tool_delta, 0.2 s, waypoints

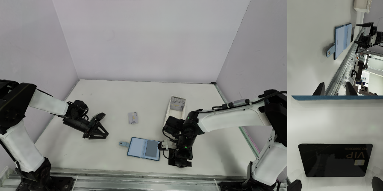R 184 641 320, 0 100 0, 19 0 98, 93. L -181 598 401, 87 47 -16, 46 -88 -8, 29. Camera 664, 1 65 76, 100 -2 0

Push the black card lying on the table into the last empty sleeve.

R498499509500500499501 L500500500500500500501
